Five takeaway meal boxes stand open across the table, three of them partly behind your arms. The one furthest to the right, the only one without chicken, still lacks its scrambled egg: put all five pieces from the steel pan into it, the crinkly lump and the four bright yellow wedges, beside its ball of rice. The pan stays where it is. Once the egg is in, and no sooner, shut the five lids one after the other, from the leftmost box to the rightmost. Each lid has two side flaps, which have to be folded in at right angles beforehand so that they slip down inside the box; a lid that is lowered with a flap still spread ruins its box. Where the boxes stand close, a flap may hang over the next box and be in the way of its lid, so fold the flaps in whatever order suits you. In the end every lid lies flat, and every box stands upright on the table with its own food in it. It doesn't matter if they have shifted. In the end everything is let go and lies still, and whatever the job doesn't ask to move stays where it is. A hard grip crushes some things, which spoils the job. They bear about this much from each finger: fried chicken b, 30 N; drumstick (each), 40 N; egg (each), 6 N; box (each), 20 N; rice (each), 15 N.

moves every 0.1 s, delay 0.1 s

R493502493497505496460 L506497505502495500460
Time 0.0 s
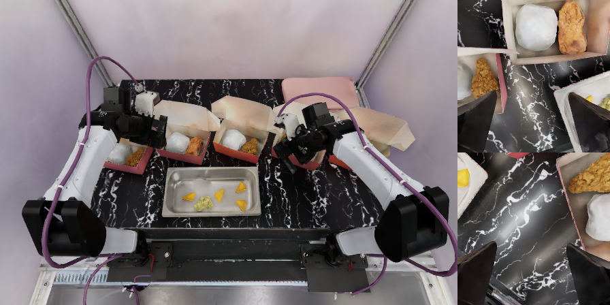C559 R542685350461588527570509570088 L432674366521583552594498466088

R487505487494509492460 L511493510503491500460
R471508473489514486470 L525488518505484500460
R457509463485518481500 L534482526508479500460
R447505458483519478500 L542477532510476500460
R443500457484519478500 L545471536513475500471
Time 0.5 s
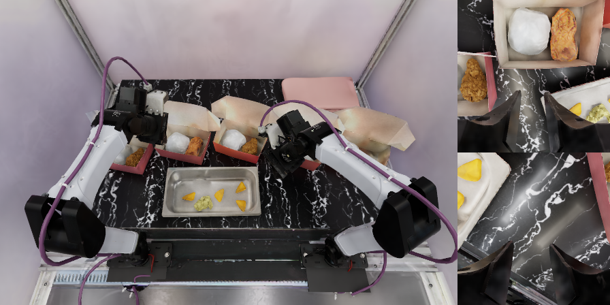C559 R528690339478596515575507566046 L443673368514583554597500475008

R442502457484519479500 L545467537514475500492
R443506455483519480500 L545467535514476500500
R448522472490513489500 L544468534513476501500
R454535490498507498500 L542472530511476501500
R479534497500504499500 L541474526510476502500
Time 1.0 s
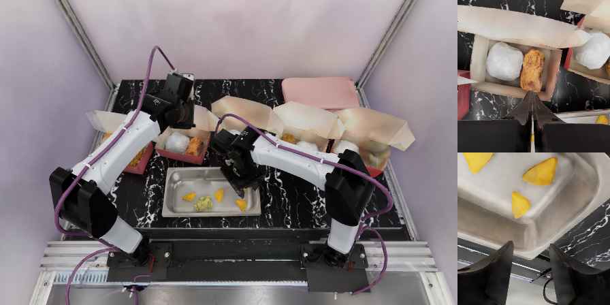C559 R505698324498600499582502558046 L465664380501576565600504495000

R494527499500502498500 L540476522509476503500
R501516498500501497500 L537481522507477505500
R503509499 L535486522505477507500
R501504501 L524499523501483508500
R500502501 L515510522498490508500
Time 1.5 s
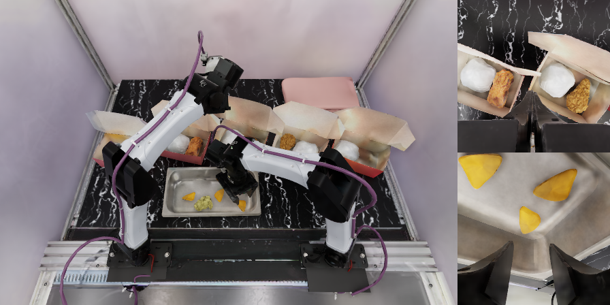C559 R503704325499600499582502557046 L487658391486570570599505514000

R501502500 L502516515497494507500
R501503500 L499513513498496504500
R501502500 L494504508500496502500
R501502500 L494496507502497501500
L492493505502497501500
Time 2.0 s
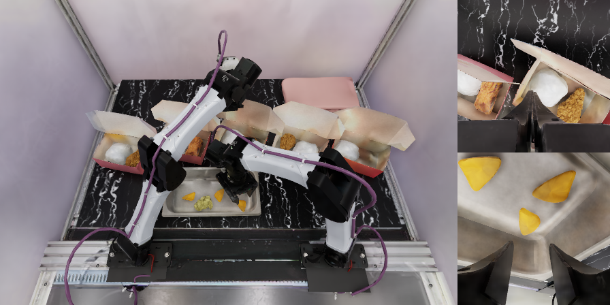C559 R503705325500600499583501556046 L491666395482573566598511515000

L492492504503497500500
L492493504503497500500
L492494504502497501500
L493493504503497500500
L495492504503497500500
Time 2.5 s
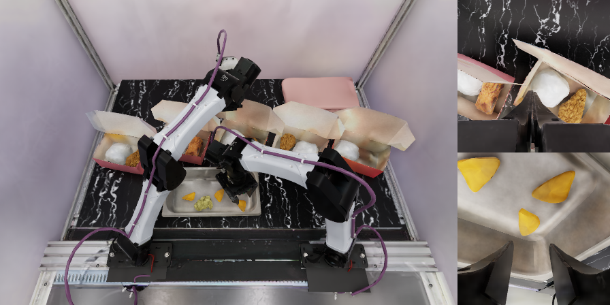C559 R503705325500600500583500556046 L489665395481572566598511516000

L497494502502498500500
L499495501
L500498500
hold
hold
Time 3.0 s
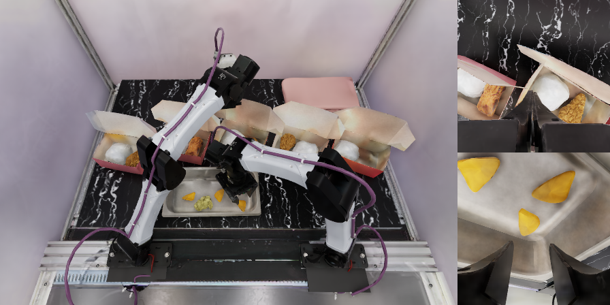C559 R503705325500600500583500556046 L488663396480571568598511518000

hold
L501502499
L501503500
L501502500
L501502500
L501502500
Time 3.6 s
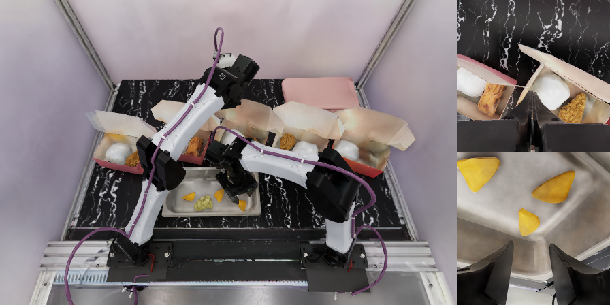C559 R503705325500600500583500556046 L488663396480571567598511518000

L501503500
L501503500
L501502500
hold
hold
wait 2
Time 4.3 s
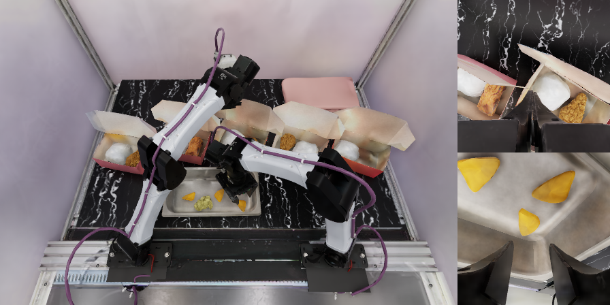C559 R503705325500600500583500556046 L488664396479571567598511518000

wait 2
R495505502504500504500
R490509505508499507500
R488516505510499509500
R484515508513499512500
R484511508511499512500
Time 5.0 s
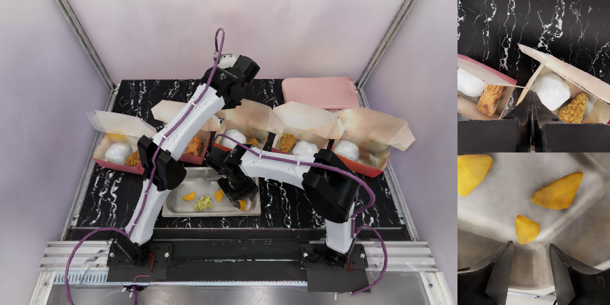C559 R505713323501600501582499558046 L488664396479571567598511518000

R486507508509500510500
R492501507506501507500
R496503505504501503500
R496503505503501503500
R496503505503501502500
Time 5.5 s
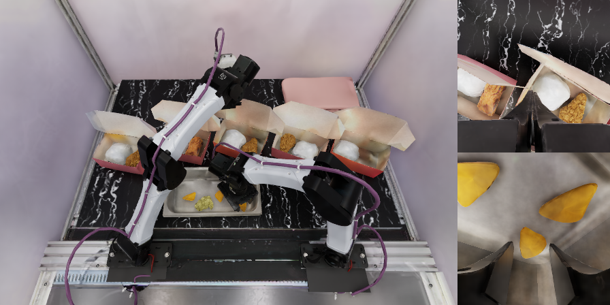C559 R504715323496600505581500558046 L488664396479571567598511518000

R496503505503501502500
R496502505503501502500
R496502505503501502500
R496503505503501502500
R496502505503501502500
R496502505503501502500
R496502505503501502500
R496502505503501502500
R496502505503501502500
R497503505503501502500
R496503505503501502500
R496502505503501502495 L500500500500500500509
R497503505503501502495
R496503504503501502495
R497502504502501502495
R497503504502501502495
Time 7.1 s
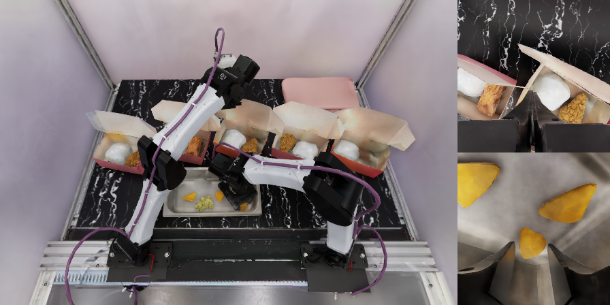C559 R504715323496600506581500558041 L488664396479571567598511518000

R497503504502501502495
R497503504502501502495
R497503504502501502495
R497503503502501502495
R497503503502501502495
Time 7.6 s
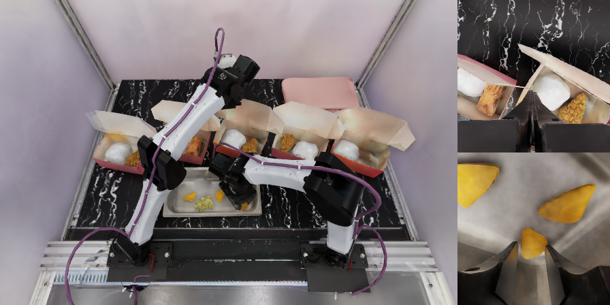C559 R504715323496600506581500558035 L488664396479571567598511518000

R496503503501501501495
R496503503
R496503503
R496503503
R496503503
R500490501500501499500
R504477498499501498500
R513452496498500495500
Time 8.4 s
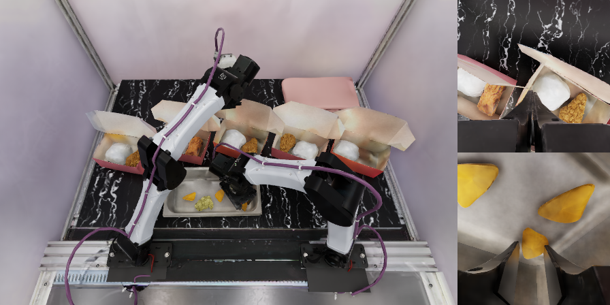C559 R504715323496600507582500558032 L488664396479571567598511518000

R521427494497499492500
R535424510503491497500
R549430524510484502500
R570447531513480503500 L499503504504492497500
R580463535514479502500 L498506509509485493500
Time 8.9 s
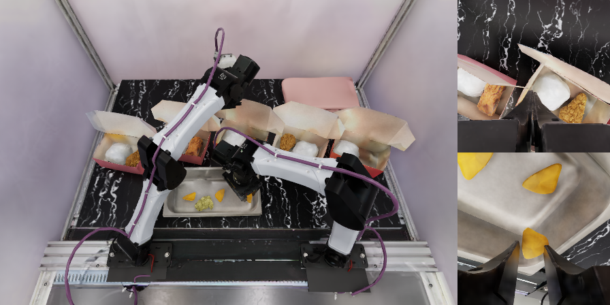C559 R513697329495599512578497563032 L488664396479571567598511519000

R584477531513477499500 L491518513513471490500
R582483530513475499500 L483528516516459488500
R580484531514473500500 L483526515510468495500
R577482531514472501500 L484533514500482504500
R574482531515471503500 L491535519498493505500
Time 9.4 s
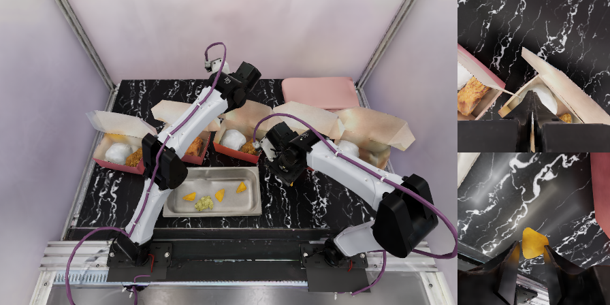C559 R544694338495598521567487573032 L487670399468567566589498546000

R571483531515470503500 L493532523500496502500
R570485531515470504500 L489524513502497501500
R568485531516469504500 L490520505502497500500
R567485531516470504500 L490518490496503503500
R565487531515471504500 L493500485494509503500
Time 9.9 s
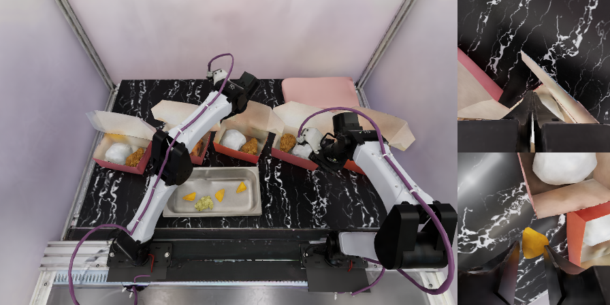C559 R581692349488594533553478582032 L484688401461570559587507549000

R565488534514474504500 L496487482490516501500
R566485539514476504500 L499484480486520501500
R564489541514481503500 L499487481483523502500
R561496540512486503500 L497493482482524503500
R545509538511490502500 L497493487486526503500
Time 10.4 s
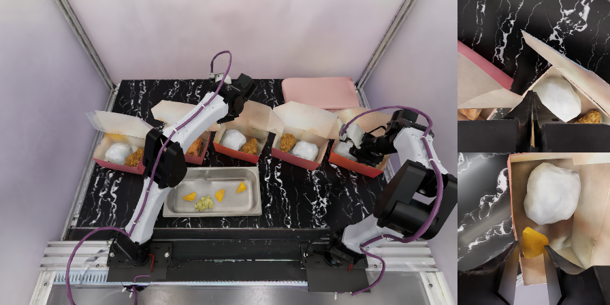C559 R612697361480591537542474587032 L485686395471579555595515528000

R535517537511494500500 L499487493491528501500
R520519533511496499500 L498483495497529500500
R513517532512497499500 L497481498502530499500
R504511522508497502500 L495483498503530499500
R496510510503497504500 L495484499504530498500
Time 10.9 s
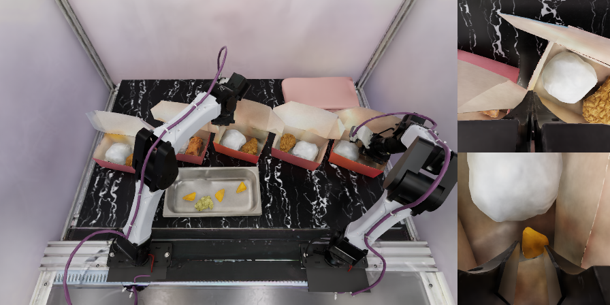C559 R623710370481590540540470586032 L484685391487584553598518495000

R492503503502497505500 L495487500504530498500
R492495502503497505500 L496490498504531498500
R492495502503497505500 L497491498504532498500
R492495502503497505500 L498491498504532498500
R492495502503497505500 L495491501506531501500
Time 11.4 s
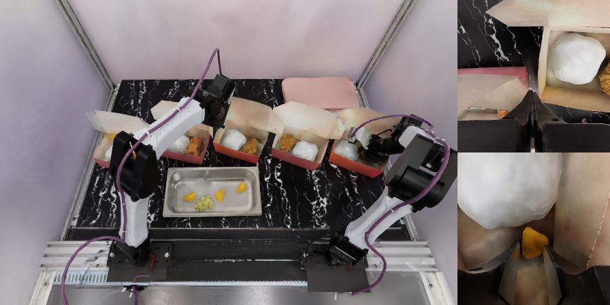C559 R623712370481590540540470587032 L481684389506585553591517463000

R492495502503497505500 L491491503508530504500
R491495502503497505500 L489492505510526507500
R492495502502498504500 L488492508511523509500
R495496500 L491493506509515506500
R498497499 L493495503506509504500
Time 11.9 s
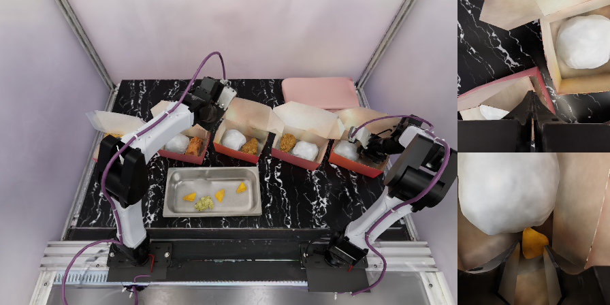C559 R621711371476588542539470587032 L478683389513583555576527440000

R500497498 L495495502504505501500
R500497499 L496495501503503499500
R501497500 L497495501503502498500
R501497500 L497495501503501498500
R502497500 L497494502503501498500
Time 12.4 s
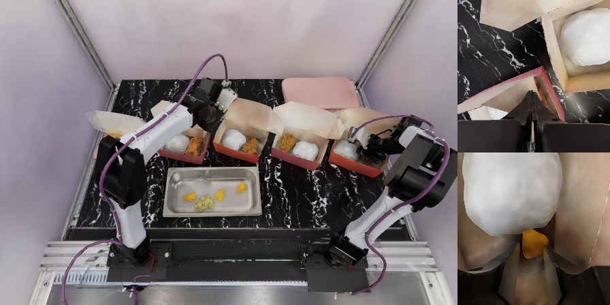C559 R621711370475588541539471587032 L477684389513583555573529438000

R502497500 L498494502503501498500
R502497501 L498494502503501498500
R502497501 L500495501
R502497501 L501498501
R502497501
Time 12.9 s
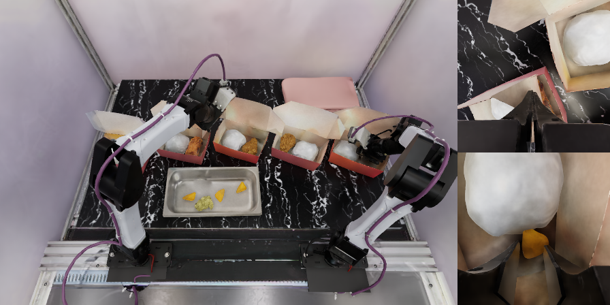C559 R620711370475588541540471587032 L476682390515580558573530439000

R502497501 L501503500
R502497501 L500503499
R502497501 L500503499
R502497501 L500503499
R502497501 L500502499
R502497501 L500502499
R502497501 L500502499
R502497501 L500502499
R502497501 L500502499
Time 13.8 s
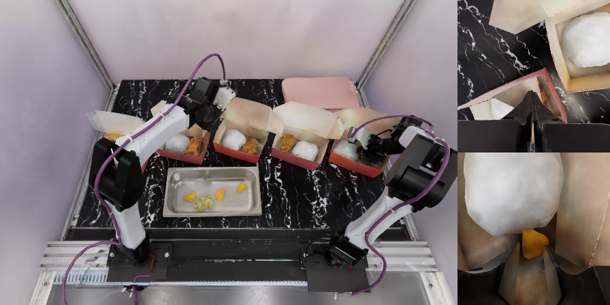C559 R621711370475588541539471587032 L476682390516580558573530438000

R501498501 L500502499
L500502500
L500502500
L500502499
L500502499
R500500500500500500514 L500502500
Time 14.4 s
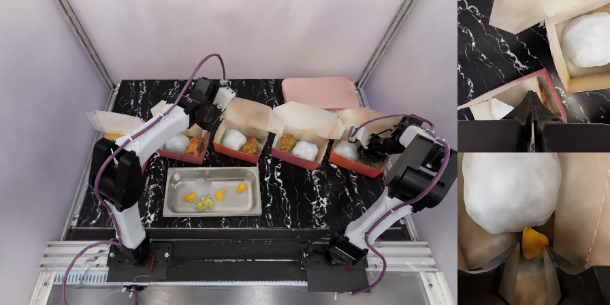C559 R621711370476588541539470587032 L476682390516580558573530438000

R500500500500500500514 L500502500
R500500500500500500511 L500502499
hold
hold
hold
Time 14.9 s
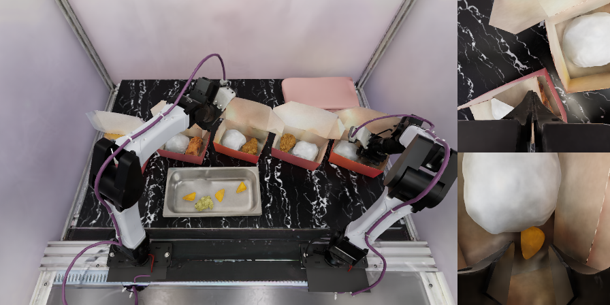C559 R621711370476588541539470587045 L476682390516580558573530438000

R496489494499499501500 L501495497499499501500
R492478488498499502500 L503489494498499501500
R481460475496501503500 L503475489496498501500
R471447465494504504500 L503460488495498500500
R456452463495512504500 L504448490494497497500
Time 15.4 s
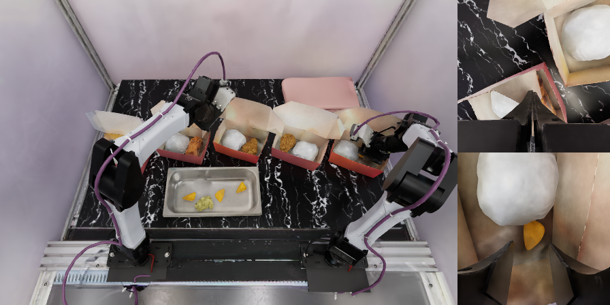C559 R618700366476588541540470587045 L476677388515582555573529438000

R445464466496521503500 L502447490492496495500
R430487470496530505500 L502455502489494485500
R425505471494537508500 L503464511486491476500
R427513476494544509500 L501475530485488466500
R430514480495549509500 L500481543485486459500
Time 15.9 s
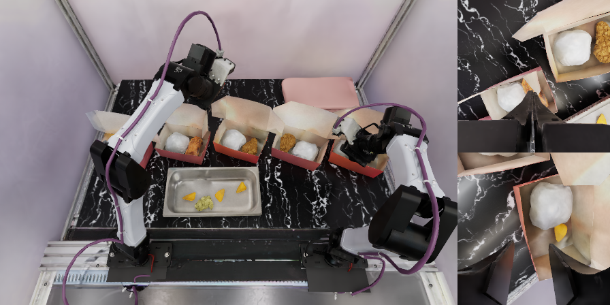C559 R591686356485588545560472574045 L478657394526580553581511442000

R429514483496552509500 L504494551489487460500
R429514484498553508500 L510503554492488463500
R429514485499554508500 L515510547498492475500
R429515485500554507500 L517508545505495485500
R429515485500553507500 L515507529505498492500
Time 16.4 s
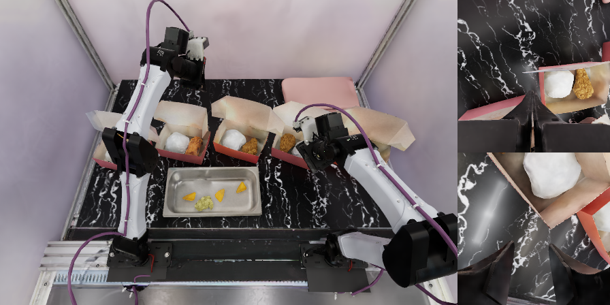C559 R557687350497589546589481542045 L476664413543575550588477459000

R429513488500552506500 L512504519504499496500
R429510489501551505500 L509497511503500497500
R430509488502551504500 L508493508504500497500
R431511486503550502500 L507491506503500497500
R432514484503549500500 L506492503503500497500
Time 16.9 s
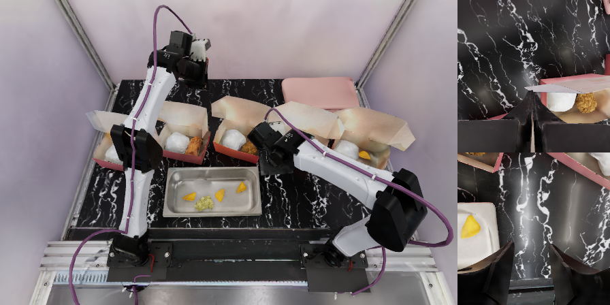C559 R524688345510591541599491495045 L477667417543574552588477459000

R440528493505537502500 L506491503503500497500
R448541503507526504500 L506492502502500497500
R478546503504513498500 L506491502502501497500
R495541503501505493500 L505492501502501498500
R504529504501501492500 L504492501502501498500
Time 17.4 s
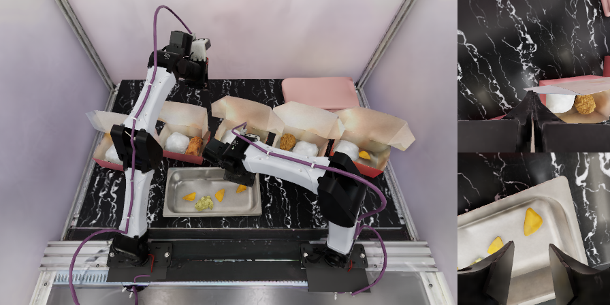C559 R505697342516591538595497468045 L478666418545572553588476459000

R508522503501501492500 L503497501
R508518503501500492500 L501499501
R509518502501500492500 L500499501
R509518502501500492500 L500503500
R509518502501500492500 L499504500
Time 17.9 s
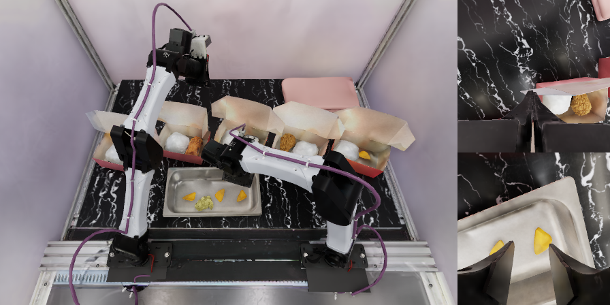C559 R504698342517591538595496468045 L479664418546571554587475458000

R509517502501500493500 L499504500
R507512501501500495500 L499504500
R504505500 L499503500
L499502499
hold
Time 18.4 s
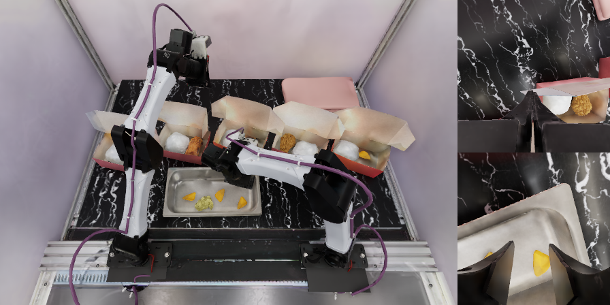C559 R507703343523589539594490468045 L479665418546571553587475458000

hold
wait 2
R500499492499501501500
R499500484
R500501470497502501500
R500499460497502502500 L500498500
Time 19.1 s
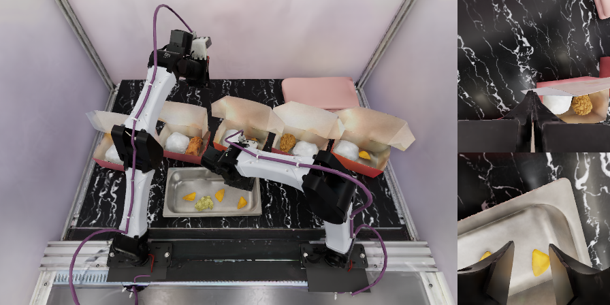C559 R507705339524589539594489468045 L479666418546572552587475459000

R498502465498502504500 L500497501
R496504472498501506500 L500496501
R495507485498501506500 L500496501
R493510493499500506500 L500496501
R492510496499500506500 L500496501
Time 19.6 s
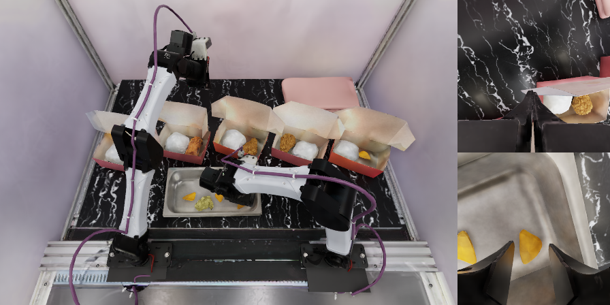C559 R508710330524589539594488469045 L479666418546572552587475459000

R494511496499500505500 L500496501
R496508496498500503500 L500498500
R499506495497501502500
R499504495496501501500 L499505499
R500504495496500501500 L499505499
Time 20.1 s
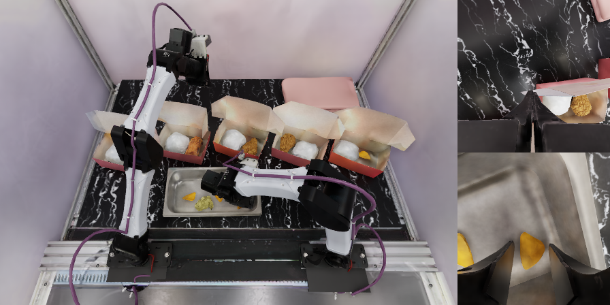C559 R507712330523589539595489469045 L479664418546571554587475458000

R499504495496500501500 L499505499
R499504495496500501500 L499504499
R500504495496500501500 L499504499
R499504495496501501500 L499504499
R499504495496500501500 L499504500
R499504495497500501500 L500503500
R500504495497500501500 L500503500
R500503496497500501500 L500503500
R500503496 L500503500
R500503496 L500503500
R499503495 L500503500
R499503495 L500502500
R499503495
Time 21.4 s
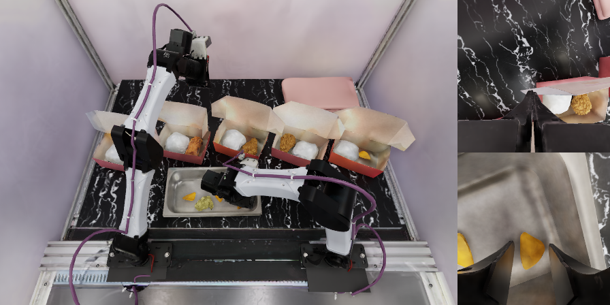C559 R507712330523589539595489469045 L479665418546572553587475458000

R500503495
R500503495
R499503495 L500498501
R499503495 L500498501
R500503496497500501495 L500498501
R500503496497500501495 L500498501
R500503495497500500495 L500498501
